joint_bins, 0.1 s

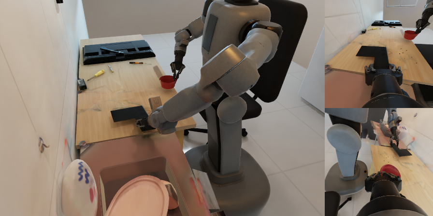R joints -141 47 74 124 7 24 -48, 162 -281 68, 35 63 -69, 94 -20 28, 7. L joints 144 46 -68 -102 -68 -11 13, 411 16 38, 13 -77 -63, -99 -15 -3, 75. Camera 562 909 754, -21 -79 -57, -97 26 0

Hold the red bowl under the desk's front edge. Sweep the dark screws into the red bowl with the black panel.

127 129 128 128 126 132 128 0 129 132 127 132 129 127 132 84
